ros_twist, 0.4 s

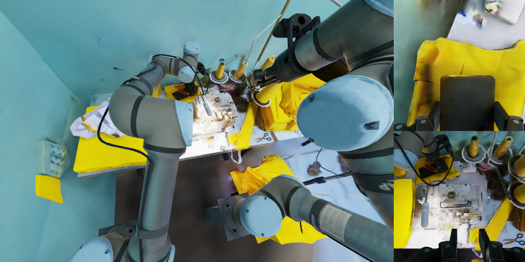R 378 -308 429, 47 0 -89, -1 -100 0, 32. L 755 -174 43, 8 -7 -99, -91 -41 -4, 69. Camera 69 4 740, 46 -19 -86, -22 -97 10

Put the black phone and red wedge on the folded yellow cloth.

right_twist: {linear: {x: 0.000, y: 0.000, z: 0.000}, angular: {x: 0.00, y: 0.00, z: 0.00}}
right_gripper: {position: 0.032}
left_twist: {linear: {x: -0.001, y: -0.001, z: -0.011}, angular: {x: -0.04, y: 0.00, z: 0.00}}
left_gripper: {position: 0.051}
